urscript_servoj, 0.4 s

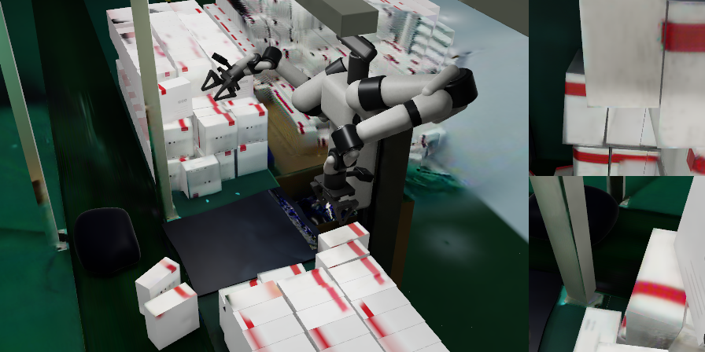R joints 40 39 91 -138 51 58 -57, 313 -452 380, 88 21 -43, 23 -97 -1, 89. L joints -56 126 -52 -147 -38 -63 -40, 183 288 361, -2 0 -100, -12 99 0, 89. Camera 785 1440 1354, -28 -78 -56, -94 33 0
servoj([0.7031, 0.6837, 1.5936, -2.4074, 0.8909, 1.0107, -0.9988]) # right
rq_move(4) # right
servoj([-0.9826, 2.1911, -0.9085, -2.5574, -0.6700, -1.0915, -0.7013]) # left
rq_move(3) # left

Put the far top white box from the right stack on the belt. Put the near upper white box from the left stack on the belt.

servoj([0.6222, 0.9393, 1.6276, -2.0431, 0.8413, 0.9932, -1.1051]) # right
rq_move(0) # right
servoj([-1.2915, 2.2923, -1.3023, -2.6068, -0.9154, -1.1670, -0.6330]) # left
rq_move(0) # left
